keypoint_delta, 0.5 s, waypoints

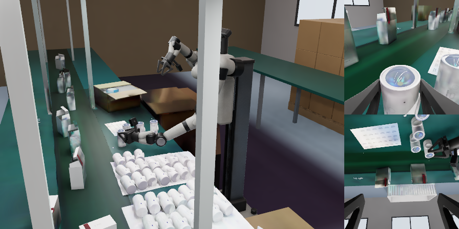R -72 468 2051, -54 81 -22, 33 -3 -94, 89. L -289 767 1789, -82 2 57, 57 -1 82, 47. Camera 853, 0 34 94, 100 0 0

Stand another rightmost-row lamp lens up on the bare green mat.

L500500500512500517488500483
